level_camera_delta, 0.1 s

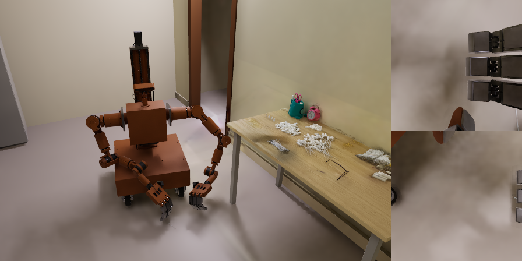R -304 1602 1831, -51 71 48, 3 -54 84, 114, tips -128 -30 148, -227 -162 108, -205 -195 103, -176 -221 95. L 8 1641 1821, 13 99 5, 26 1 -97, 24, tips -136 66 122, -121 93 121, -96 119 121, -73 143 109. Base. Camera 987, 0 47 88, 100 0 0

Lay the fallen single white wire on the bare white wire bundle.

R499515497500503501500t500500500i500500500m500500500r500500500 L500500500500500500499t500500500i500500500m500500500r500500500 B500500500
